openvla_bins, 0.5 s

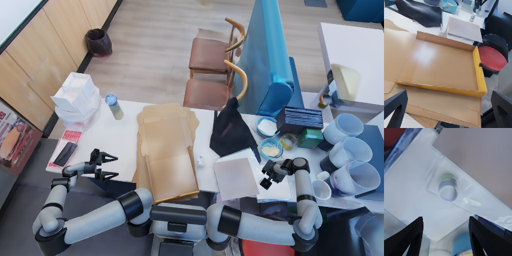R 402 250 1091, -1 51 86, -75 -57 33, 47. L -364 183 1001, 92 2 39, 28 68 -68, 89. Camera 1186, 1 -52 -86

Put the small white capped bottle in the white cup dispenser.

127 141 151 128 127 129 142 128 128 128 128 128 128 254
